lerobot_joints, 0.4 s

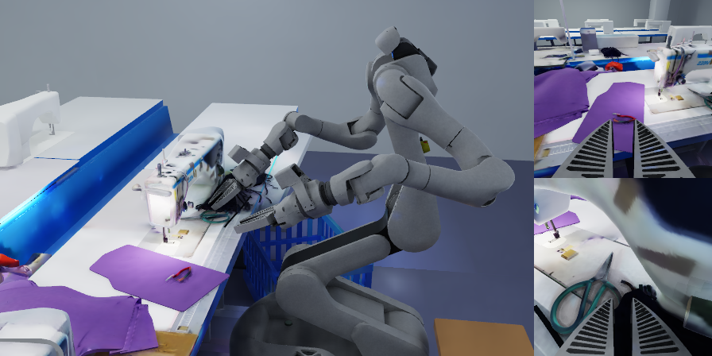R joints -70 -35 -17 -127 39 -61 -5, 549 -75 24, 65 41 -64, 52 -85 -1, 24. L joints 126 15 -62 -146 -41 41 -37, 360 423 182, 86 -19 -47, -22 -98 0, 29. Camera 110 1778 810, 13 -93 -34, -99 -14 0
{"right_j1.pos": -70.1, "right_j2.pos": -34.5, "right_j3.pos": -16.7, "right_j4.pos": -126.6, "right_j5.pos": 39.4, "right_j6.pos": -60.6, "right_j7.pos": -5.4, "right_grip.pos": 20, "left_j1.pos": 126.4, "left_j2.pos": 15.4, "left_j3.pos": -62.3, "left_j4.pos": -145.7, "left_j5.pos": -40.6, "left_j6.pos": 41.1, "left_j7.pos": -36.8, "left_grip.pos": 24}

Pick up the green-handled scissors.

{"right_j1.pos": -69.5, "right_j2.pos": -34.4, "right_j3.pos": -18.0, "right_j4.pos": -125.1, "right_j5.pos": 38.6, "right_j6.pos": -59.4, "right_j7.pos": -5.2, "right_grip.pos": 19, "left_j1.pos": 126.4, "left_j2.pos": 15.4, "left_j3.pos": -62.3, "left_j4.pos": -145.7, "left_j5.pos": -40.6, "left_j6.pos": 41.1, "left_j7.pos": -36.8, "left_grip.pos": 25}
